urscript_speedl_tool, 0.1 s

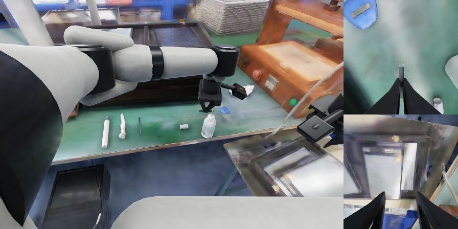R 366 339 250, 9 100 3, -42 1 91, 38. L 123 417 430, -1 100 0, -12 0 -99, 4. Base. Camera 455, 0 72 70, 100 0 0

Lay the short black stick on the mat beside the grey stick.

speedl(in_tool([0.000, 0.000, 0.000, 0.00, 0.00, 0.00]), a=5) # right
rq_move(146) # right
speedl(in_tool([0.000, 0.009, -0.057, -0.02, -0.01, 0.02]), a=5) # left
rq_move(255) # left
set_base([0.000, 0.000, 0.00])
